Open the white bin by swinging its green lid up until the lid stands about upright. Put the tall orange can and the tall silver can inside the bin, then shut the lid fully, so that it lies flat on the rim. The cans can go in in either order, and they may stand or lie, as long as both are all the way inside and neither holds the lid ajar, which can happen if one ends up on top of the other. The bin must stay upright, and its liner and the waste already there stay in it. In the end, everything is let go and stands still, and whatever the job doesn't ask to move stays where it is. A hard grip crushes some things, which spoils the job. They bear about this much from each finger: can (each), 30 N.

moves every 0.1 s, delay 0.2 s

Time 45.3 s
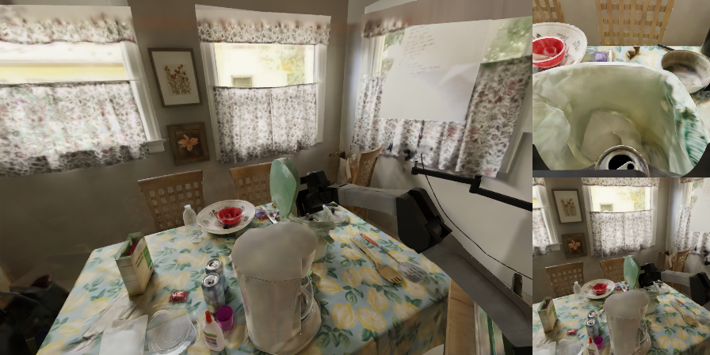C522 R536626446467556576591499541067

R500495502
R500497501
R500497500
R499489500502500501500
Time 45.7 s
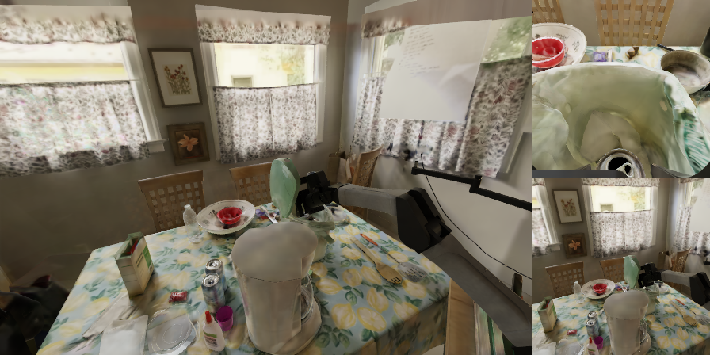C522 R536626447467556576591499540065

R499481500503500502500
R500468499504500503505
R500455499506500504505
R502443493507499504507
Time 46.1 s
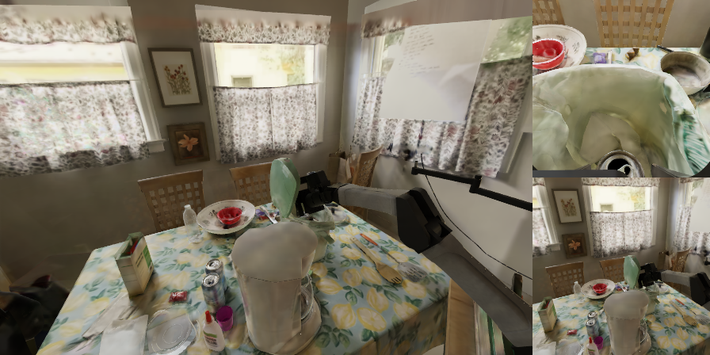C522 R536625447467555577591499540067

R505432487507499504500
R511429470503498502500
R515435456499497500500
R518445446496496498500
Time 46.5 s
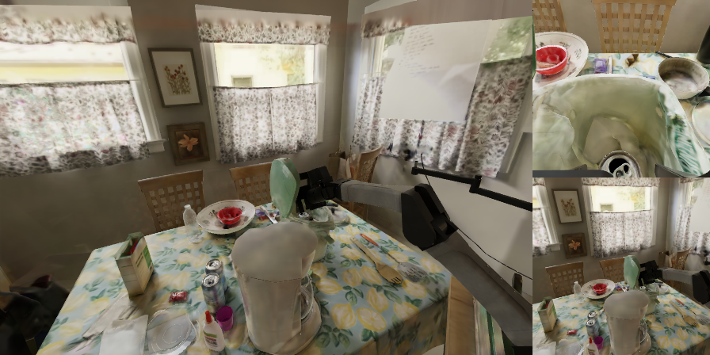C522 R538615444466553578591500540073

R516454442495496497500
R515460440494495497500
R514461439493495497500
R509464445495494498500
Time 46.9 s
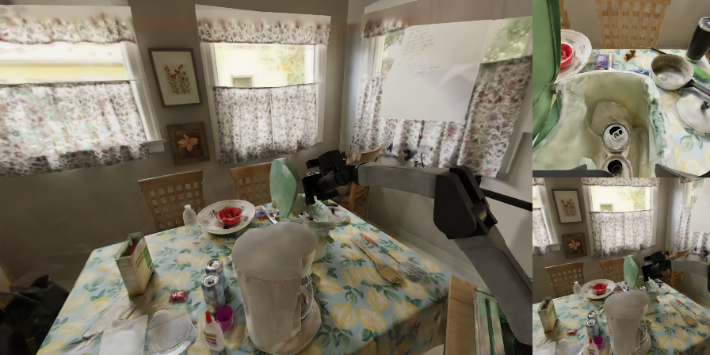C522 R546602429468561572591499541073

R505465452497495499500
R500475467499496500500
R497484478500497500500
R496492485
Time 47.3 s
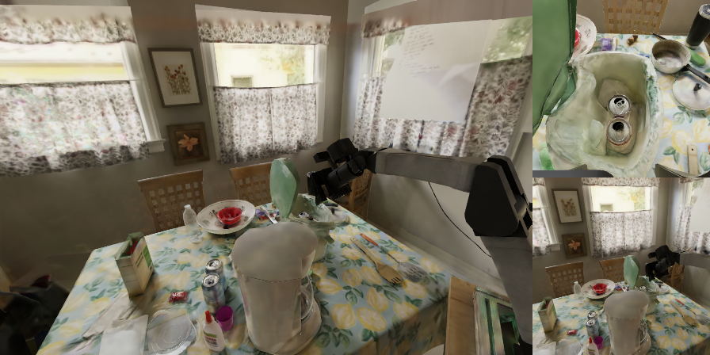C522 R550593416467566568590499544073

R497495486
R497494487
R496493487
R496490489
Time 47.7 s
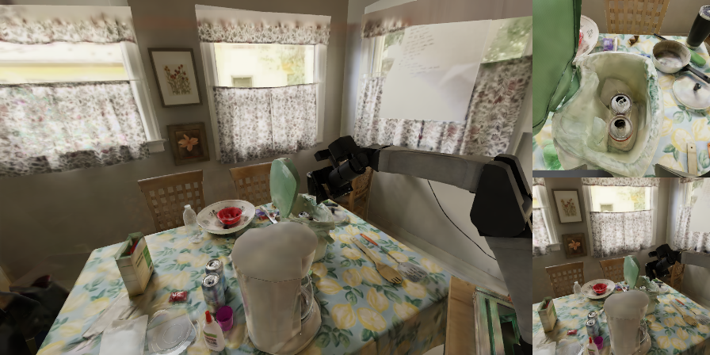C522 R550594415467567567589499545073

R498490493
R500493497
hold
R501503501
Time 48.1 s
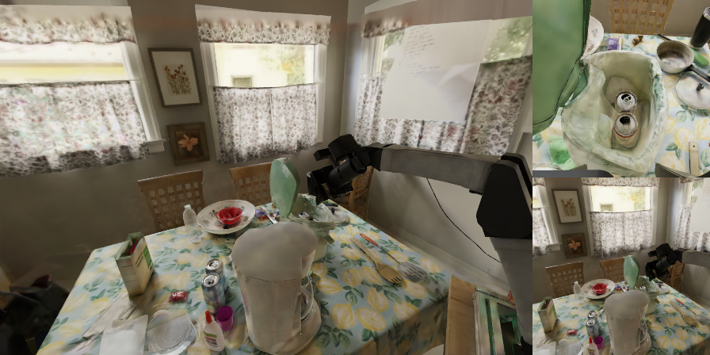C522 R549591412465565567589499546073

R500504501
R501504501
R500504501
R500504501
R500503501
R500503501
R500503501
R500503501
R496491490506499504500
R492479479512498507500
R486460462519497511500
R480438453526496515500
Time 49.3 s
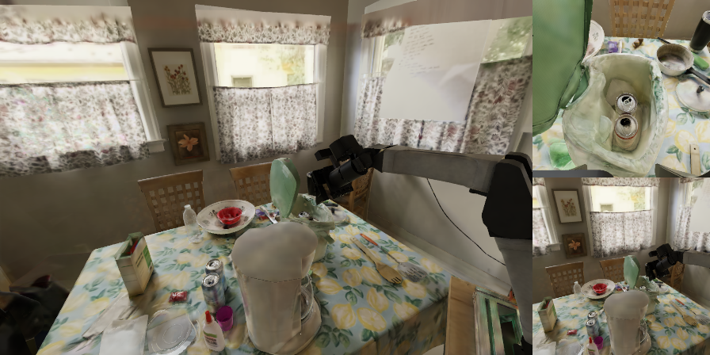C522 R548593410463563569588500547073

R474439457525498516500
R471453465521501514500
R467476478514503511500
R465493485509504508500
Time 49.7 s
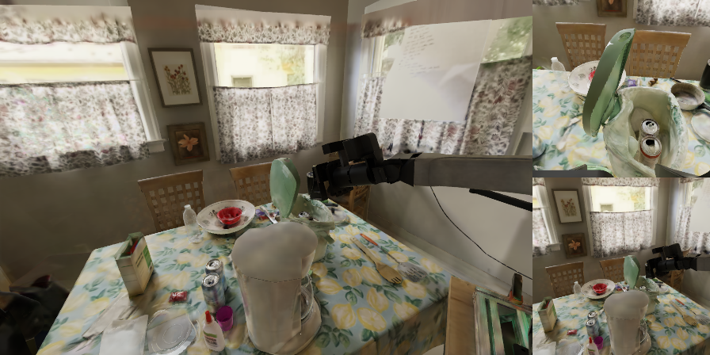C522 R537573396448531580584502554073

R475498504506504505500
R483503520503505502500
R488508533500504500500
R489498541501504501500
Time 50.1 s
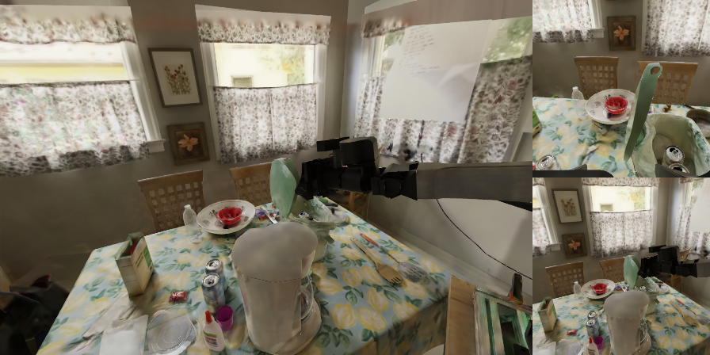C522 R526571393446521582584504554073

R491488545502503503500
R490485546503502503500
R488488542502500502500
R488494540
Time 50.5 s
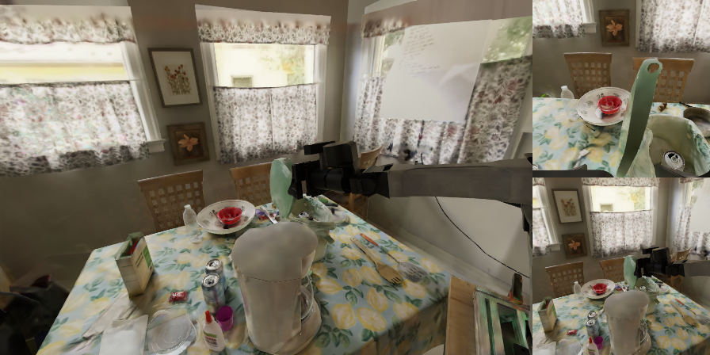C522 R522573405450521584586504551073

R498495533499499505493
R508494527496499510493
R516491524494499514489
R517489523492499517492
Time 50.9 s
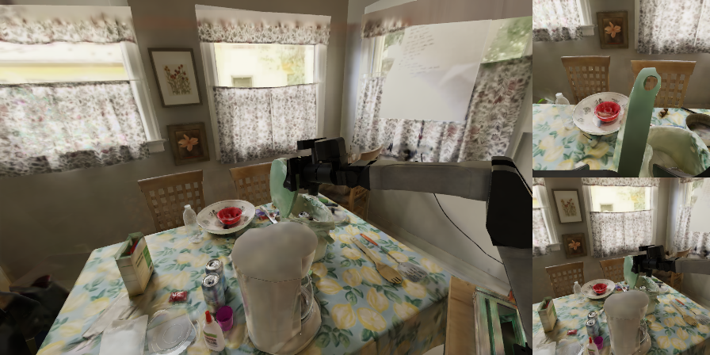C522 R521574415449522583586507551064

R517490522491498518492
R517491521490498519500
R520494522489498521500
R522498523488498522500
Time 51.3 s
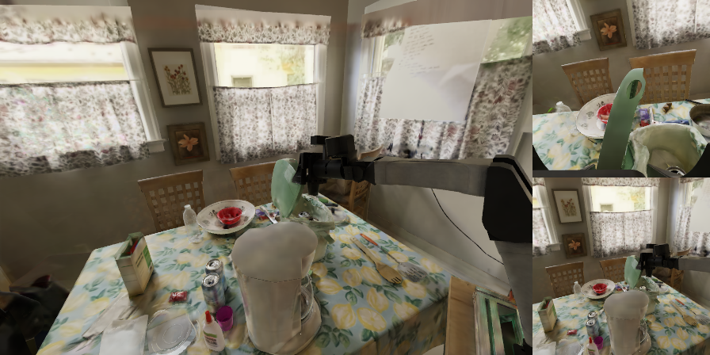C522 R528574422446522581584525548050

R526505524485497523500
R528516524481497522500
R530528527477497523500
R530537529474496524500
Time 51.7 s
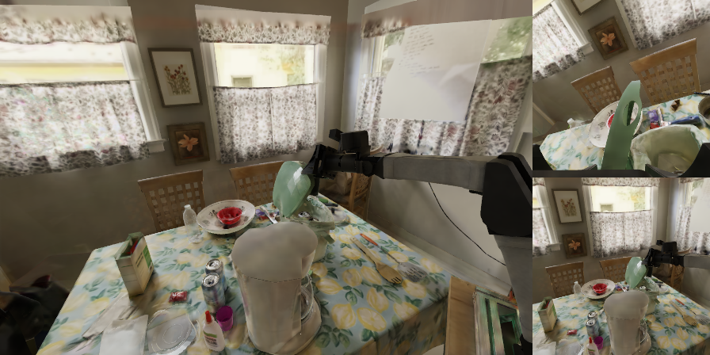C522 R539571430442519579576549543051

R529543528472496525500
R529542527471496526500
R525539522472497526509
R521535519473497526509
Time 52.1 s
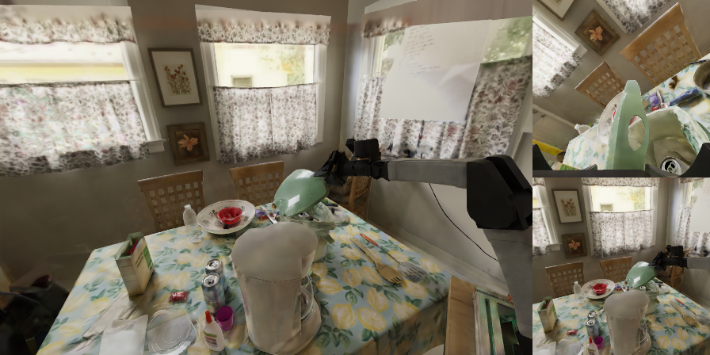C522 R551586439438527574561575524051

R515530516476498524508
R512527515478498522500
R508522513482498518507
R507518512486498514505
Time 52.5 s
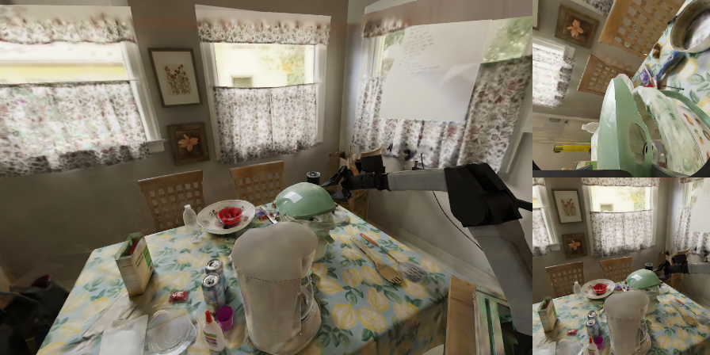C522 R558603443432533565542591498064

R505515511489498511507
R505515511491497508500
R504514509494498506500
R503514508497499504500
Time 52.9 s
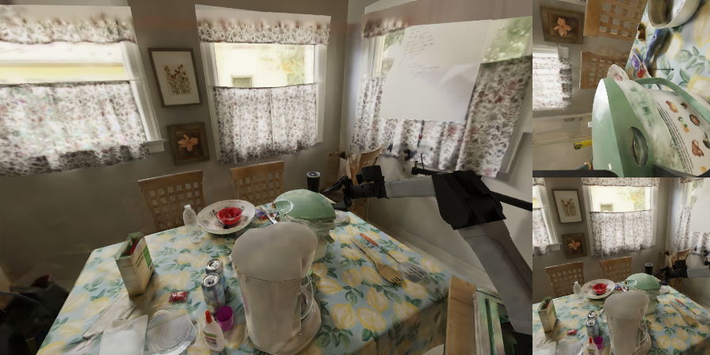C522 R559611445427535558532593484073

R502513507
R501513507
R501516506
R501520504
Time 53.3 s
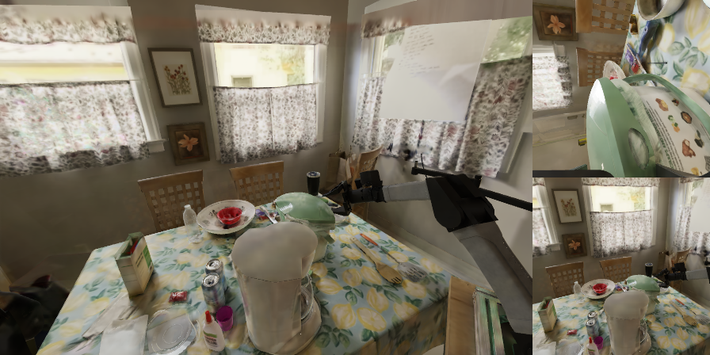C522 R559615446425535556529594482073

R502519502
R502518501
R502514501
R502513502
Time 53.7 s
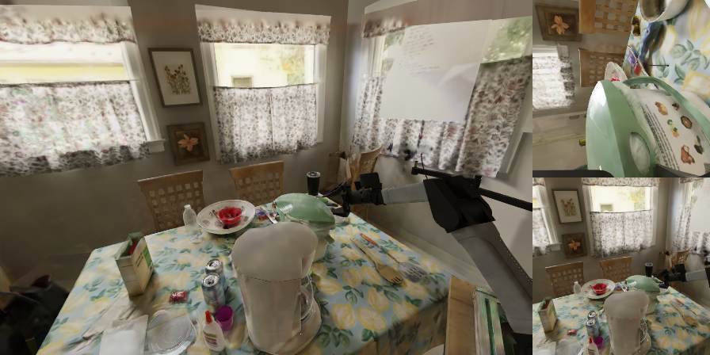C522 R558617446425533557529594483073

R502513502
R502513502
R502512502
R502507501
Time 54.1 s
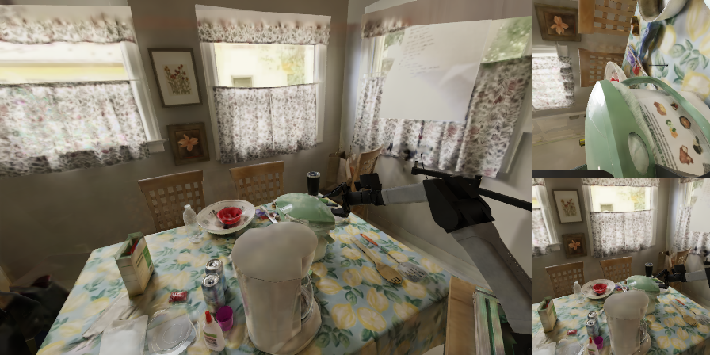C522 R558619446425534557529594482073

R502501501
R502498501
R502498501
R502498501
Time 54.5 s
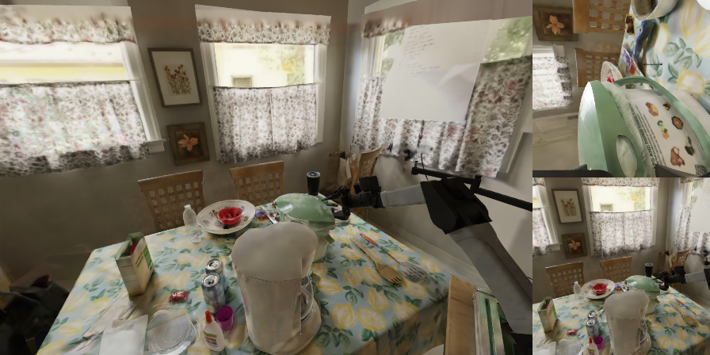C522 R558621446425534556529594481073

R502498501
R501498501
hold
hold
hold
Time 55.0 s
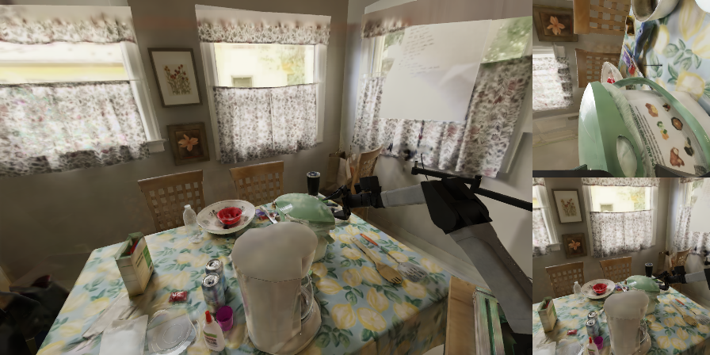C522 R559621447425534556528594481073

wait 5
R508498500
R517498500
R524496497
R528494494502499499500
R528484482504498497500
R527467472508496495500
R527451467512495494500
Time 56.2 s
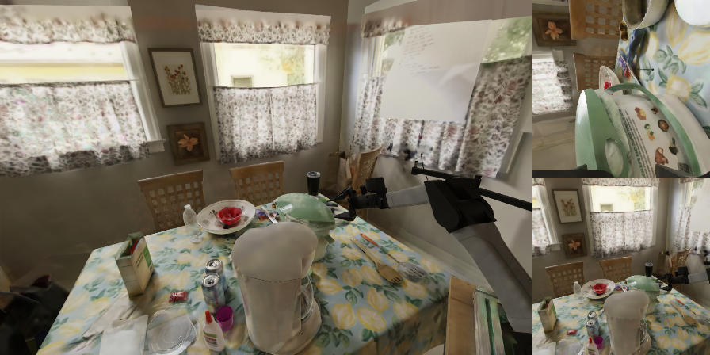C522 R568625445426536556528593477073

R528441467515494493500
R525447471515494494500
R522459473513495494500
R512476481509496495500
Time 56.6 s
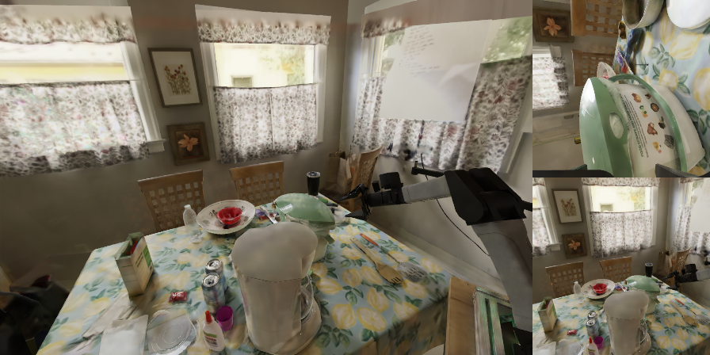C522 R577612436426536556533593483073

R505487487506496496500
R500491492505497497500
R500491493504498498500
R500490494504498499500
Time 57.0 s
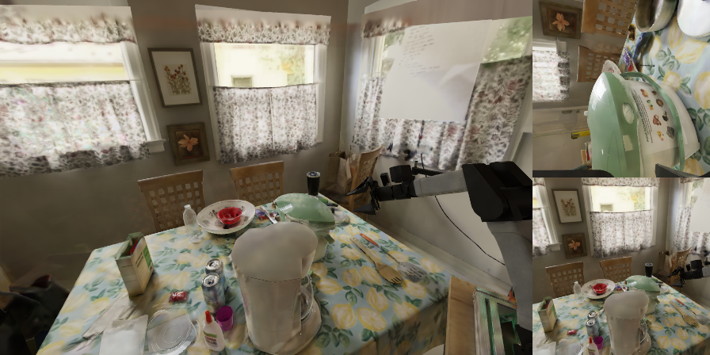C522 R580609433425536556536593488073

R500490494504499499500
R500489496504499499500
R500489498503499499500
R500492500
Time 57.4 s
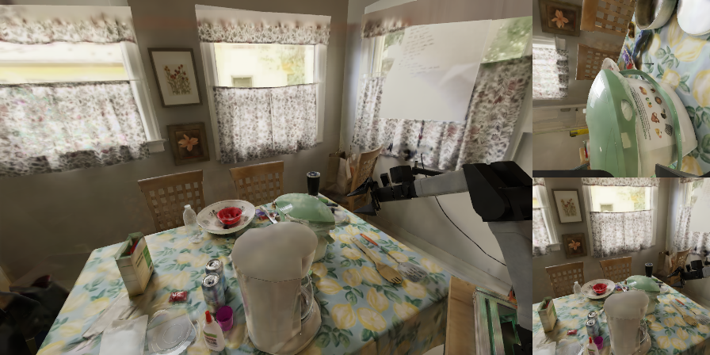C522 R580608431425536556537592489073

R500497500
R500498501
R500498501
R500498501
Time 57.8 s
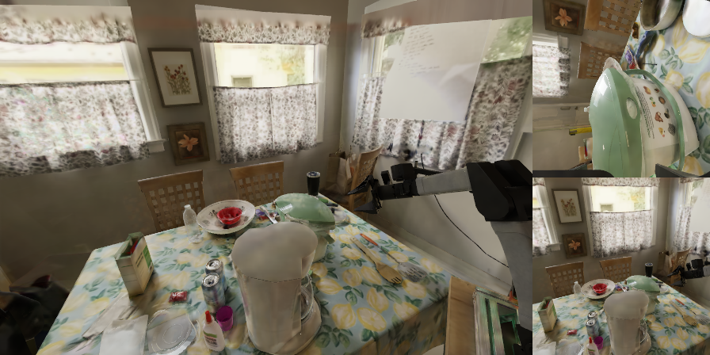C522 R580607431425535556537592492073

R500498502
R500498502
R500498502
R500498502
R500498502
R500499502
hold
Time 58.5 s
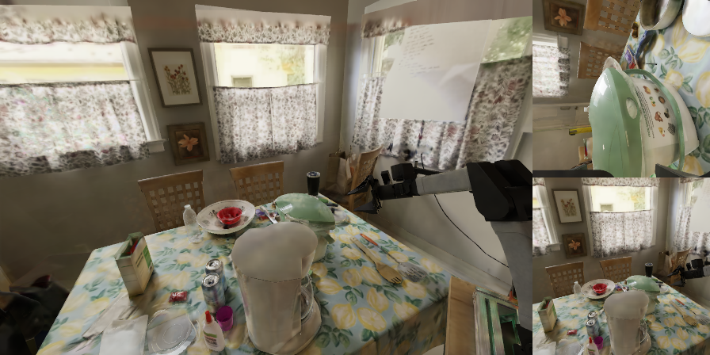C522 R580606431425535556537592492073

hold
hold
hold
R500502500
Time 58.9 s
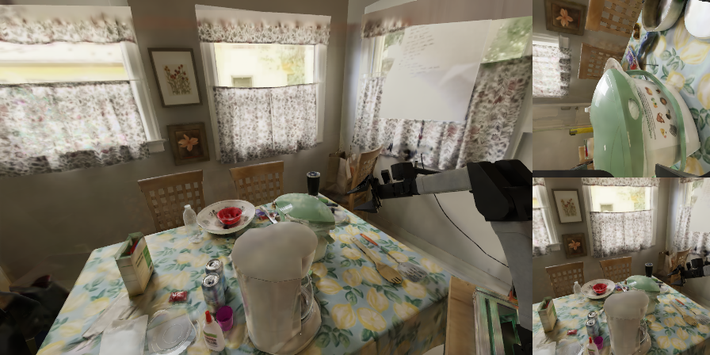C522 R580606431425535556537592492073

hold
hold
hold
hold
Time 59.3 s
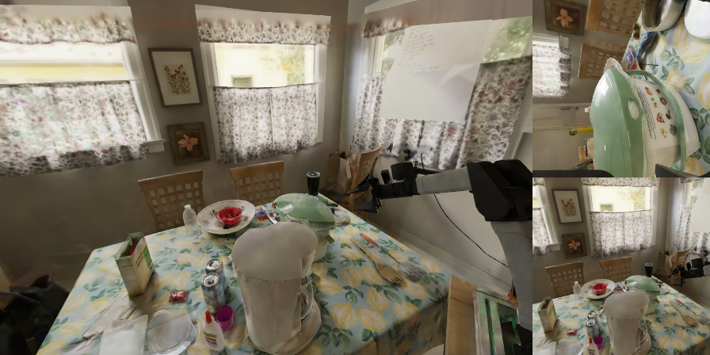C522 R580606431425535556537592492073

hold
hold
hold
hold
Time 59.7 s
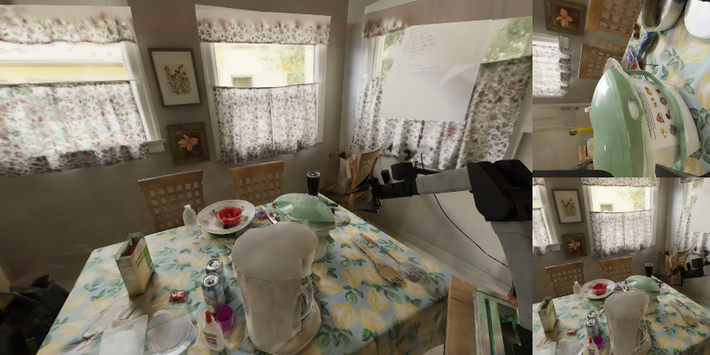C522 R580606431425535556537592492073

hold
hold
hold
hold
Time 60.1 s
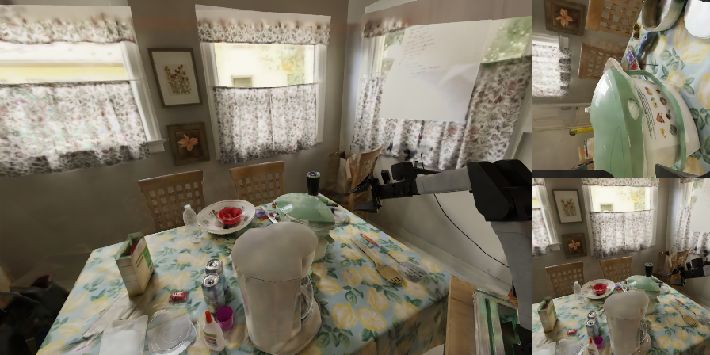C522 R580606431425535556537592492073

done
